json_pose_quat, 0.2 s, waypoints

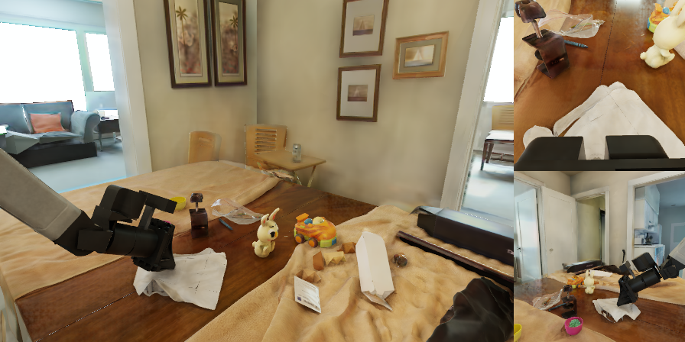R 361 107 33, 81 24 -54, 28 -96 -1, 0. Camera 126 -466 437, 63 72 -29, 76 -65 0
{"arm": {"position": [0.361, 0.107, 0.033], "rotation": [0.072, -0.868, -0.121, -0.476], "gripper": 0.000}}

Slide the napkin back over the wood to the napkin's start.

{"arm": {"position": [0.366, 0.100, 0.027], "rotation": [0.061, -0.873, -0.123, -0.468]}}
